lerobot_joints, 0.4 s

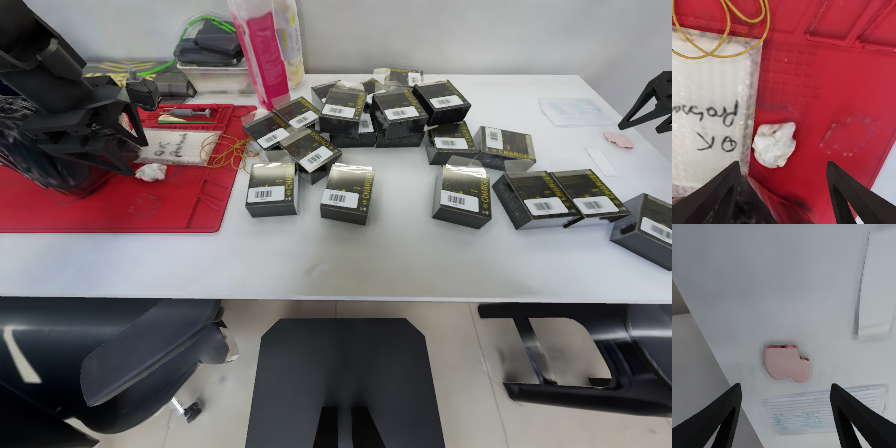R joints -99 71 106 -71 83 7 -74, 571 -554 43, 16 -1 -99, 13 99 1, 64. L joints 109 -67 -114 97 85 -54 -75, 484 349 57, 2 -2 -100, -99 -11 -2, 64. Torso joints 140. Base. Camera 220 24 299, 49 0 -87, 0 -100 0
{"right_j1.pos": -99.4, "right_j2.pos": 71.0, "right_j3.pos": 106.4, "right_j4.pos": -71.3, "right_j5.pos": 83.1, "right_j6.pos": 7.2, "right_j7.pos": -74.5, "right_grip.pos": 64, "left_j1.pos": 109.3, "left_j2.pos": -66.5, "left_j3.pos": -114.2, "left_j4.pos": 97.3, "left_j5.pos": 85.0, "left_j6.pos": -54.2, "left_j7.pos": -74.8, "left_grip.pos": 64, "t1.pos": 140.0, "forward.pos": 0.0, "left.pos": 0.0, "turn_left.pos": 0.0}

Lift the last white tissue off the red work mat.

{"right_j1.pos": -104.8, "right_j2.pos": 71.0, "right_j3.pos": 110.0, "right_j4.pos": -71.3, "right_j5.pos": 82.6, "right_j6.pos": 7.2, "right_j7.pos": -75.9, "right_grip.pos": 65, "left_j1.pos": 108.9, "left_j2.pos": -66.5, "left_j3.pos": -114.2, "left_j4.pos": 97.3, "left_j5.pos": 84.3, "left_j6.pos": -54.2, "left_j7.pos": -74.5, "left_grip.pos": 65, "t1.pos": 140.0, "forward.pos": -0.1, "left.pos": 0.0, "turn_left.pos": 0.0}
